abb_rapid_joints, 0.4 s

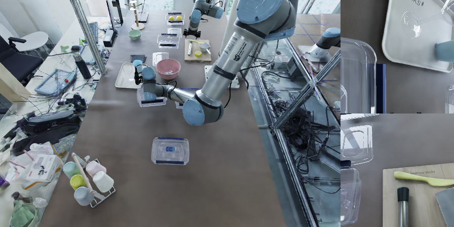R joints 16 -75 130 -132 92 172, 247 -353 140, 2 -51 -86, -99 10 -8, 88. L joints -46 -123 -69 -160 -129 -91, 558 165 99, 9 -61 -79, 12 -78 62, 32. Camera 368 1123 1015, 3 -59 -81, -100 -4 0
T_ROB_R: MoveAbsJ [15.9,-74.6,130.1,-131.9,92.3,172.2], vmax, fine, tool0;
T_ROB_R: g_MoveTo 87.6;
T_ROB_L: MoveAbsJ [-45.7,-122.5,-69.3,-160.3,-128.7,-90.6], vmax, fine, tool0;
T_ROB_L: g_MoveTo 32.3;

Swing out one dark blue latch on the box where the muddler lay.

T_ROB_L: MoveAbsJ [-44.7,-123.9,-66.7,-161.3,-127.8,-90.8], vmax, fine, tool0;
T_ROB_L: g_MoveTo 32.4;
